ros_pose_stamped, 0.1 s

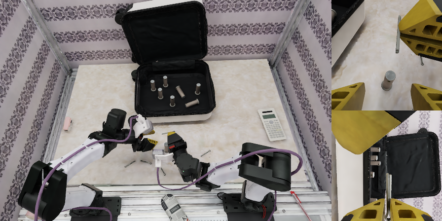R 232 -6 160, 93 36 -10, 9 4 100, 3. L 233 64 136, 17 -84 -51, -96 -26 11, 45. Camera -174 -15 977, 54 3 -84, -2 -100 -4
right_pose: {position: {x: 0.2322, y: -0.0057, z: 0.1597}, orientation: {x: 0.419, y: 0.610, z: 0.554, w: 0.382}}
right_gripper: {position: 0.0033}
left_pose: {position: {x: 0.2331, y: 0.0638, z: 0.1363}, orientation: {x: 0.707, y: -0.504, z: 0.362, w: 0.338}}
left_gripper: {position: 0.0450}

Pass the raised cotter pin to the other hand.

right_pose: {position: {x: 0.2342, y: -0.0059, z: 0.1678}, orientation: {x: 0.402, y: 0.589, z: 0.573, w: 0.405}}
right_gripper: {position: 0.0000}
left_pose: {position: {x: 0.2350, y: 0.0485, z: 0.1708}, orientation: {x: 0.628, y: -0.532, z: 0.430, w: 0.371}}
left_gripper: {position: 0.0445}
